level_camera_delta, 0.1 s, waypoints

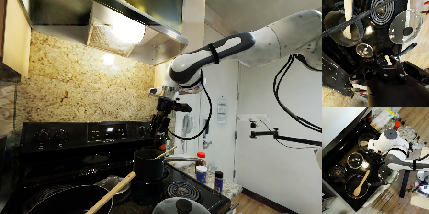R -23 121 541, -28 96 -8, 38 3 -92, 54. Camera 373, 0 -1 100, 100 -5 0

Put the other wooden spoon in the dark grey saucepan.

R461547449502475507499
